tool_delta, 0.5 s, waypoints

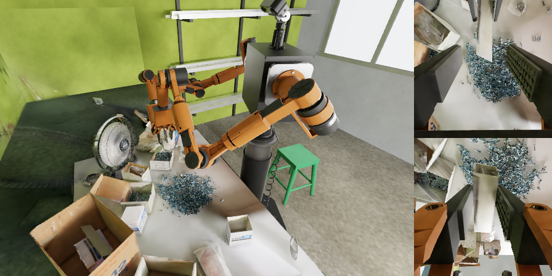R -223 596 845, 16 93 -34, 91 -1 42, 23. L -196 537 781, -12 96 25, 91 0 41, 48. Base. Camera 868, 0 56 83, 100 0 0

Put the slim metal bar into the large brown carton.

R500500500500500500489 L500502537500500500502 B500500500
